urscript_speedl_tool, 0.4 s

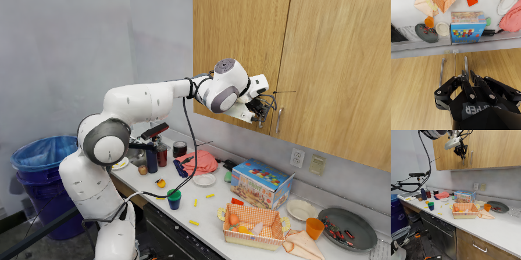R 283 339 902, 56 67 49, -65 -1 76, 21. Camera 938, 0 42 91, 100 0 0

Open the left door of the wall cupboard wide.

speedl(in_tool([0.063, 0.002, -0.070, 0.10, 0.00, 0.09]), a=5)
rq_move(255)
